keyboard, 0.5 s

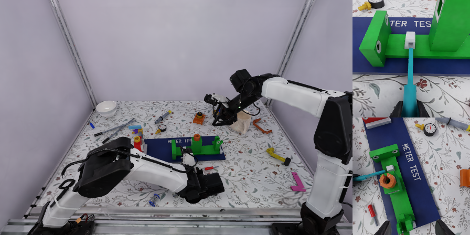R 161 474 547, -60 79 15, 25 0 97, 48. L 36 628 408, -4 53 85, 100 -1 6, 13. Camera 660, -1 64 77, 100 2 0

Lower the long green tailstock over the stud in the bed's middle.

L> x13
